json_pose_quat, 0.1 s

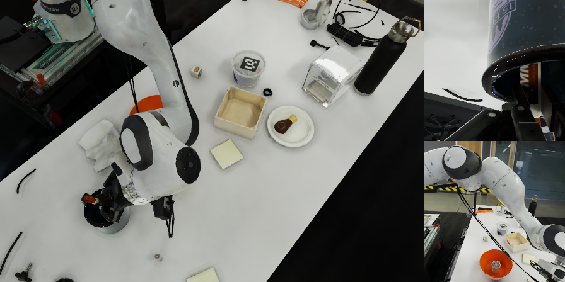R 520 -409 102, -58 -40 -71, 59 -81 -2, 17. Camera 886 -445 903, -26 38 -89, 82 57 1
{"arm": {"position": [0.520, -0.409, 0.102], "rotation": [0.107, 0.878, 0.289, -0.367], "gripper": 0.017}}

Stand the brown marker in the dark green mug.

{"arm": {"position": [0.528, -0.415, 0.095], "rotation": [0.118, 0.878, 0.286, -0.364], "gripper": 0.000}}
